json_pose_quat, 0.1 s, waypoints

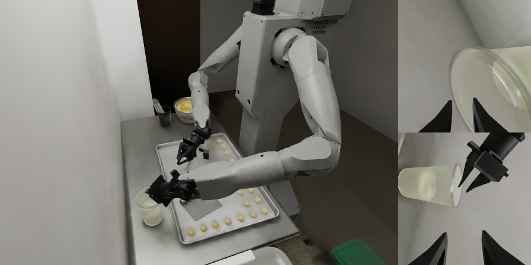R 539 199 195, 76 63 -15, 10 12 99, 35. L 692 318 166, 58 -58 -58, -41 41 -82, 22. Camera 693 948 883, -26 -78 -58, -95 31 0
{"right": {"position": [0.539, 0.199, 0.195], "rotation": [0.284, 0.312, 0.693, 0.585], "gripper": 0.035}, "left": {"position": [0.692, 0.318, 0.166], "rotation": [0.175, -0.341, 0.820, -0.424], "gripper": 0.022}}

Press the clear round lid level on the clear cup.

{"right": {"position": [0.540, 0.198, 0.196], "rotation": [0.282, 0.317, 0.693, 0.583], "gripper": 0.036}, "left": {"position": [0.690, 0.318, 0.188], "rotation": [0.175, -0.340, 0.823, -0.420]}}
